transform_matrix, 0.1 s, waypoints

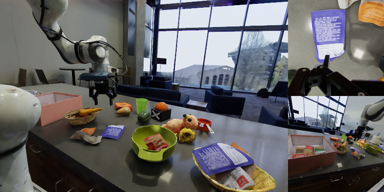R 450 46 148, 0 -7 -100, -23 97 -7, 85. Camera -127 -444 382, 89 39 -23, 41 -91 4
matrix: -0.973 -0.232 -0.001 0.450 -0.231 0.970 -0.072 0.046 0.018 -0.069 -0.997 0.148; gripper: 0.085

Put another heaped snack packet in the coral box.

matrix: -0.964 -0.265 0.002 0.452 -0.265 0.964 -0.037 0.010 0.008 -0.036 -0.999 0.126; gripper: 0.084
